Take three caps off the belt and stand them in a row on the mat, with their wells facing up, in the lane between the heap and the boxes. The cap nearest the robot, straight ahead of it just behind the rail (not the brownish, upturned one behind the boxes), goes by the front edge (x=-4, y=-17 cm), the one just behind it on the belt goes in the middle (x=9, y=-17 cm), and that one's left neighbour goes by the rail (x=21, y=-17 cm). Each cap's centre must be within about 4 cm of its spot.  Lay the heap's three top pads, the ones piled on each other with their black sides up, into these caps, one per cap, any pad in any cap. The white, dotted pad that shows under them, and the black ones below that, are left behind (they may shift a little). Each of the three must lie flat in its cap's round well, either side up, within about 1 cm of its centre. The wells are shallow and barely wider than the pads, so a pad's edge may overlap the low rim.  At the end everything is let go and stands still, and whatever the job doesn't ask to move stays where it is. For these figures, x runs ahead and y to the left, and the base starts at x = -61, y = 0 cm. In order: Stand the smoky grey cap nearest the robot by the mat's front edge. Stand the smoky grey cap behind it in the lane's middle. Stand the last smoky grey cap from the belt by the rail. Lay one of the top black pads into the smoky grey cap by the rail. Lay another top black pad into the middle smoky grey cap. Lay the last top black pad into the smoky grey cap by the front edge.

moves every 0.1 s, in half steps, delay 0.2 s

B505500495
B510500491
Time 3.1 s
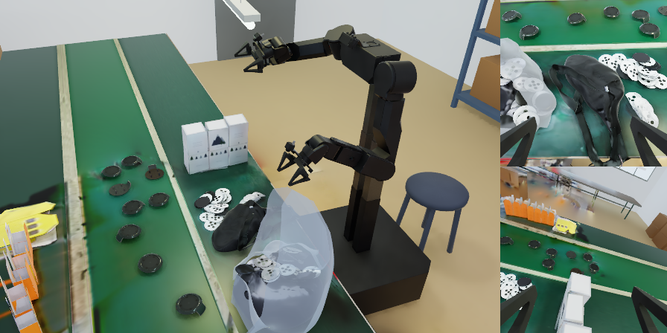C534 R491667688409529469461470587099e529678773 L533740585428563472466502594099e636748610

B515500487
B519500486
B520500484
B521500484
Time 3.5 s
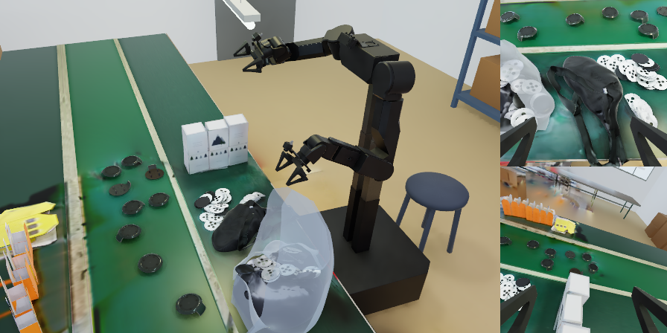C534 R489667690409529471462470588099e528678774 L529740586427563473467502594099e633748609

B521500484
B521500484
B521500484
B520500484
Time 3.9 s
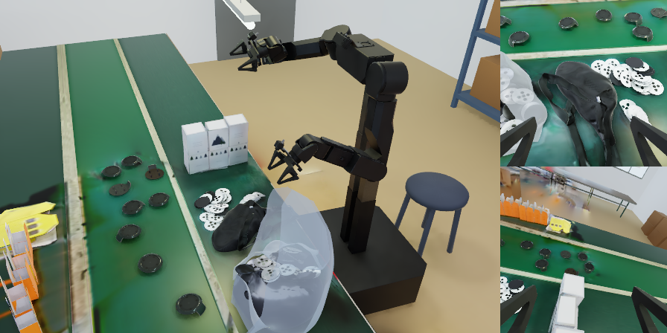C534 R484667694408529474465470589099e526678776 L522740589426563475470502595099e626748608

B520499484
B520499484
B520499484
B521499484
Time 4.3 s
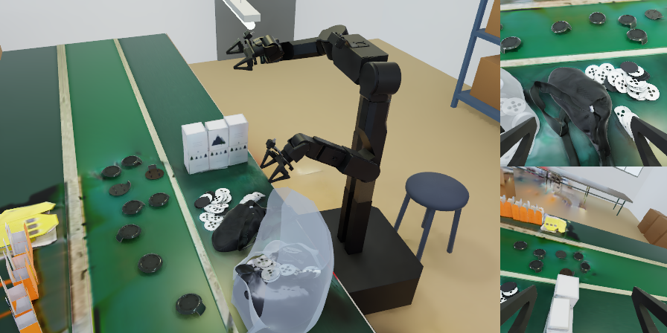C534 R480667697407529477468470590099e525678778 L514740591426563478473502596099e619748607

B521499484
B521499485
B521500485
B521500485
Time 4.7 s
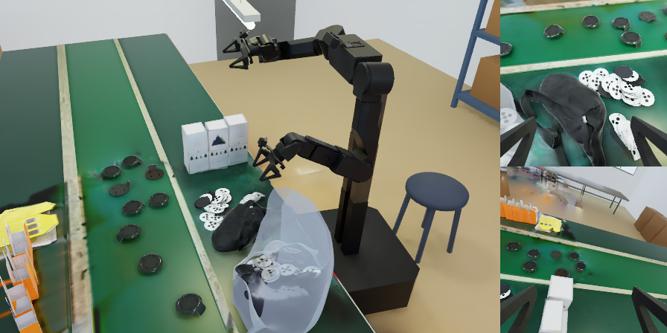C534 R476667701406529480471470591099e523678781 L506740594425563480476502597099e611748607

B520500484
B520499484
B520499484
B520499484
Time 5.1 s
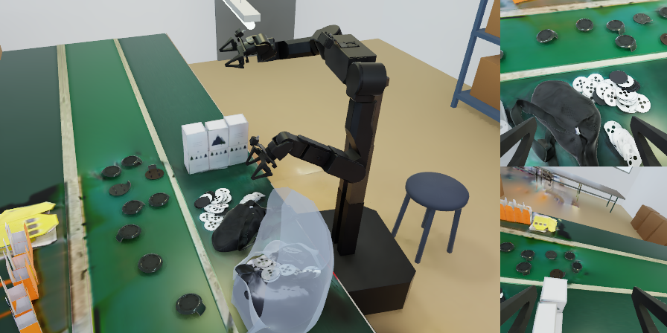C534 R472667705406529483474470592099e521678783 L499740597424563482479502598099e604748606

B521499484
B521499485
B521499485
B521500485
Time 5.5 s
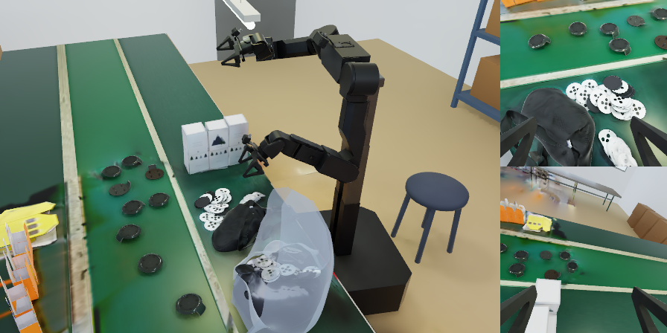C534 R468667709405529486477470592099e520678785 L492740600424563485483502598099e597748606

B521500484
B521500484
B520499484
B520499484
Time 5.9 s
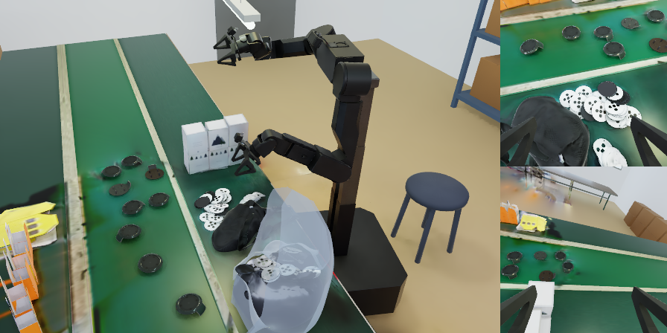C534 R464667713405529489480470593099e518678788 L484740603423563487486502599099e590748606

B520499484
B521499484
B521500484
B521500484
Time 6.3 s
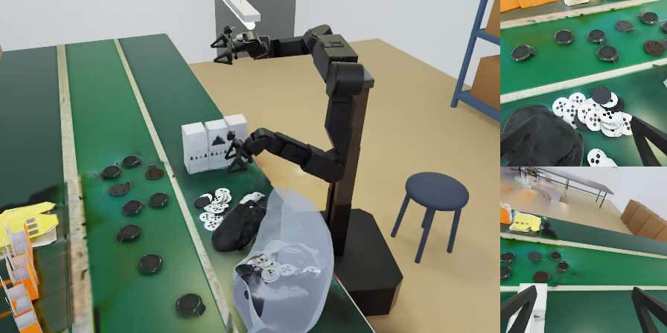C534 R460667717405529492483470594099e517678790 L477740607423563490489502599099e583748607

B521500485
B521500485
B520499485
B520499484
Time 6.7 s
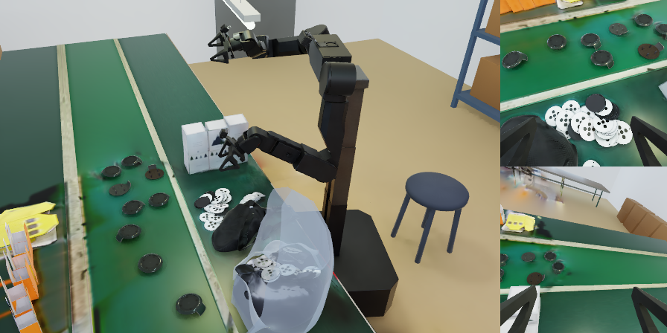C534 R457667722404529495486470594099e516678793 L470740611423563492492502600099e576748607

B520499484
B521499484
B521500484
B521500484
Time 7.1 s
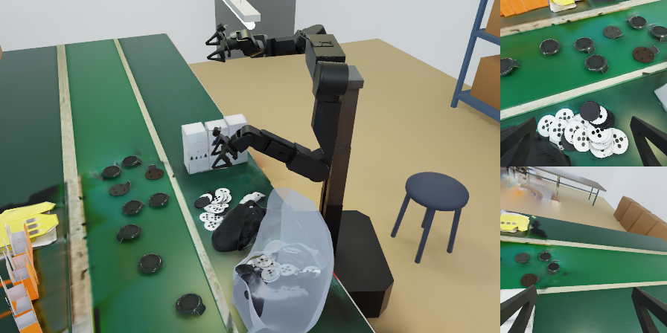C534 R453667726404529498488470595099e514678795 L463740615423563495495502600099e569748608

B521500484
B521500484
B521499484
B521499485
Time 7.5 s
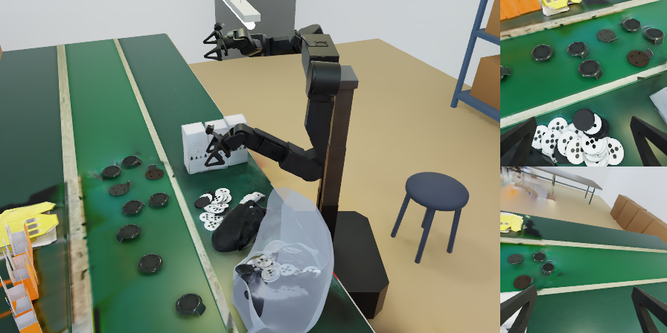C534 R450667731404529501491470595099e513678798 L456740619422563497498502600099e562748609

B521499485
B521500484
B520500484
B520500484
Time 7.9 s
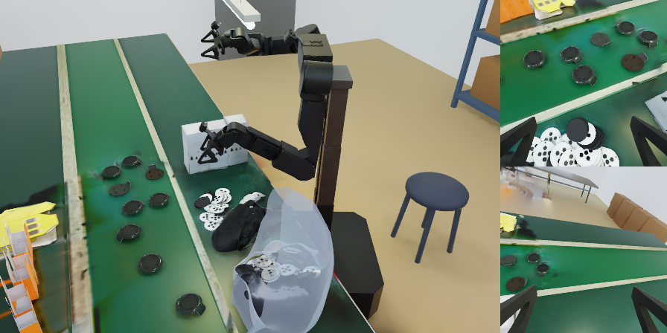C534 R447667735404529504494470595099e512678801 L450740624422563499501502600099e555748610

B520500484
B521500484
B521499484
B521499485
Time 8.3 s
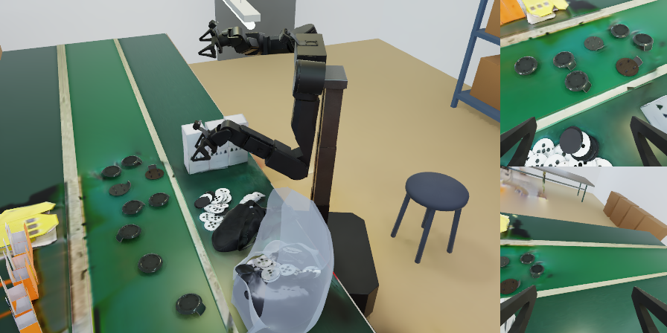C534 R444667740405529507497470595099e511678803 L443740629422563502505502600099e548748612

B521499485
B521500484
B521500484
B521500484
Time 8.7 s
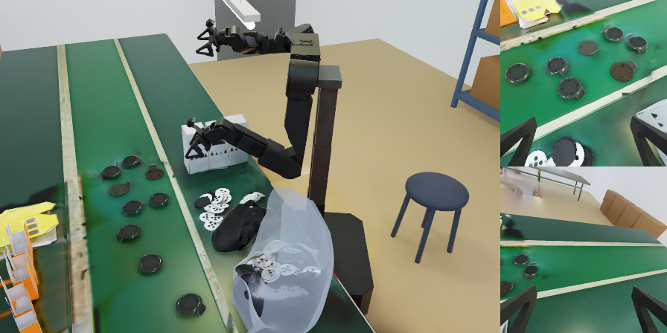C534 R441667745405529510500470595099e510678806 L437740634422563504508502600099e541748614

B521500484
B520500485
B520500485
B520500485
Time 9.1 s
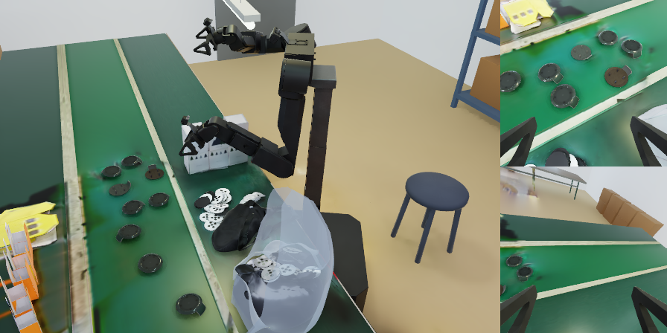C534 R438667750405529513504470595099e510678809 L431740639423563507511502599099e534748615

B521500484
B521499484
B521499484
B521499484
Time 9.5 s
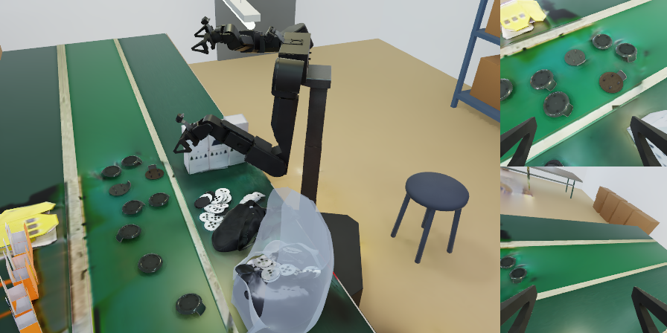C534 R436667755406529516506470595099e509678811 L425740644423563509514502599099e527748617

B521500484
B521500484
B521500485
B521500484
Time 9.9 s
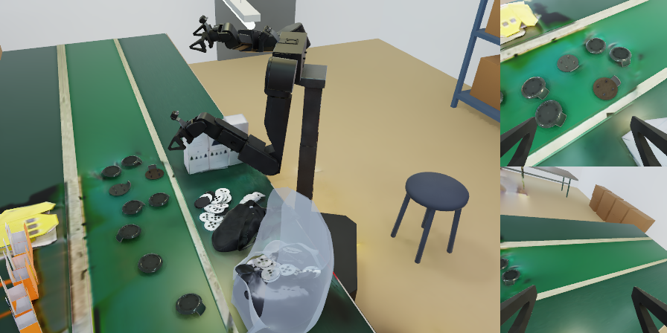C534 R433667760406529519509470595099e508678814 L419740650423563512517502599099e520748620

B520500484
B520500484
B520500484
B516500489
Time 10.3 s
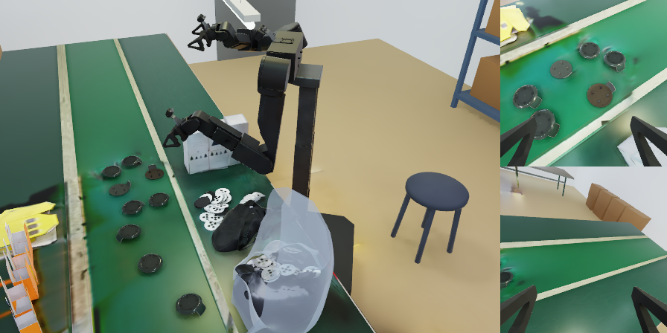C534 R431667765407529522512470595099e508678817 L413740655424563514520502598099e514748622

B511500493
B506500497
hold
hold
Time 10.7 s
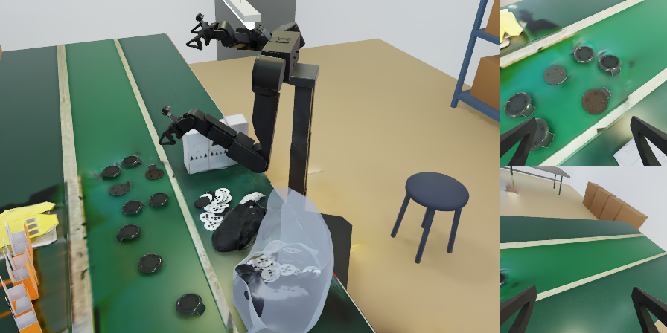C534 R429667769407529523514470594099e507678819 L409740659424563516522502598099e509748624

hold
L498524484502488491500
L498548468505474480500
L496568462508468473500
L495570466508470473500
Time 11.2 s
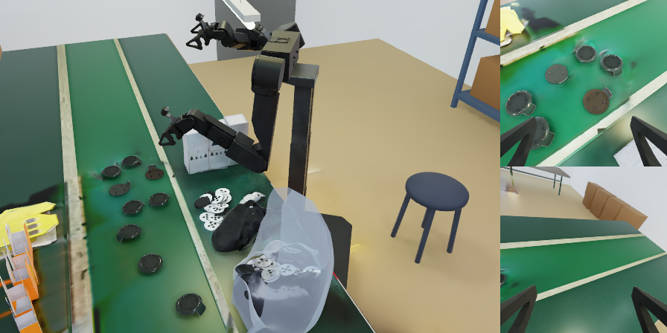C534 R429667769407529523514470594099e507678819 L409744656426567510514500599099e509749626

L493566463508470473500
L491562463508468475500
L493564463506468476500
L494568467508470475500
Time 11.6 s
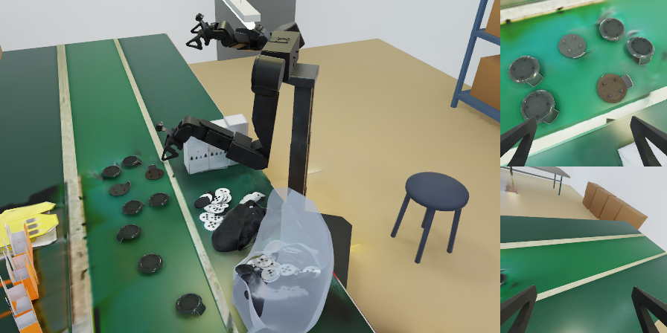C534 R429667769407529523514470594099e507678819 L409756647438578498491495600099e509749631

L493568465508470475500
L493566465508468473500e467494508
L495566466508470473500e464494505
L493566463506472474500
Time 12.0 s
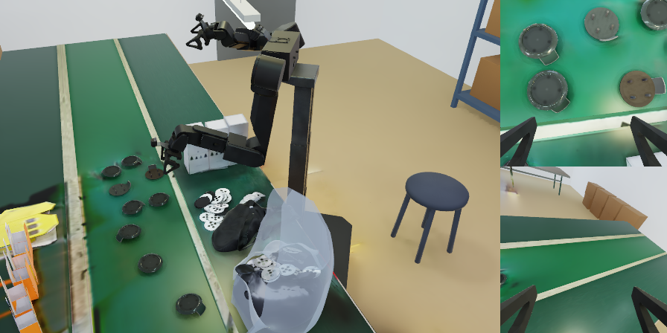C534 R429667769407529523514470594099e507678819 L409769640453588491468493594099e505749635

L492560454504470476500
L493552465505476478500
L495542474504482483500
L497524480501488489500
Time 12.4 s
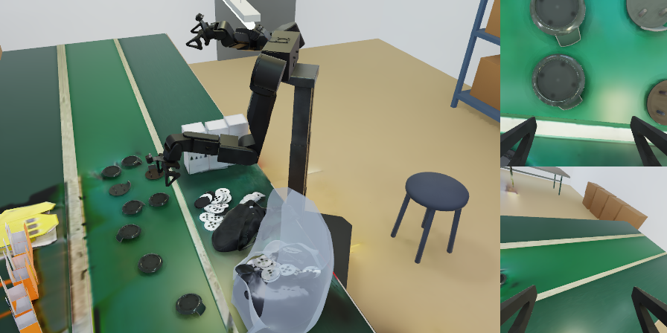C534 R429667769407529523514470594099e507678819 L408780634470594488451495587099e500748637

L497518480500490492500
L495516479500490492500
L493516479500490492500
L493512481500490494500
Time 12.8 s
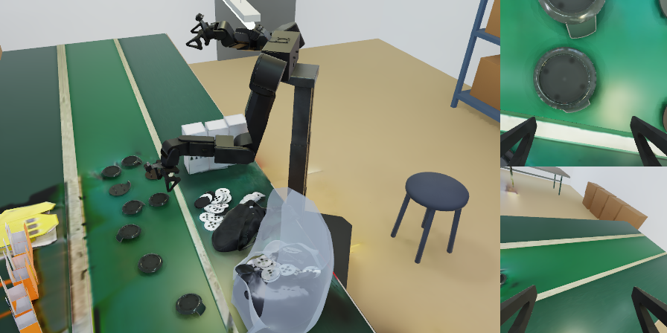C534 R429667769407529523514470594099e507678819 L409785632477597488444497583099e496747638

L496512483500492494500
L496512483500492494500
L495512481499492494500
L496510483499492496500
